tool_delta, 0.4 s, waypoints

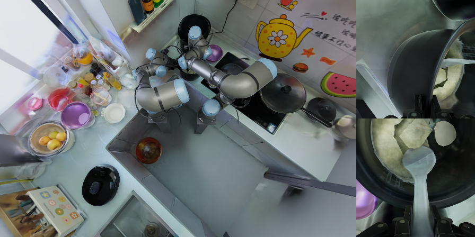R 81 993 830, 0 94 35, -100 1 -2, 26. L -28 1067 736, 61 77 22, 72 -64 26, 14. Camera 1207, -3 97 26, 100 3 0

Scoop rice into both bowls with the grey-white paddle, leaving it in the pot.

R509495498500499501474 L500500500500500500486
